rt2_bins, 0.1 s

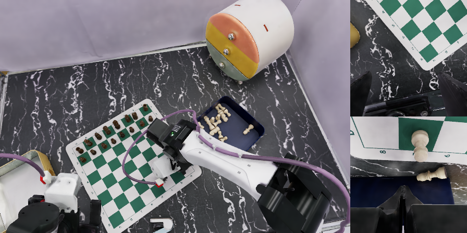R 320 -100 38, 7 -16 -98, 88 47 -2, 0. L 182 229 153, 55 -14 -82, -25 -97 -1, 93. Camera 144 2 754, 39 -7 -92, -18 -98 0

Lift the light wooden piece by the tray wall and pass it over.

0 131 123 129 128 128 128 255 128 128 128 128 128 128 0
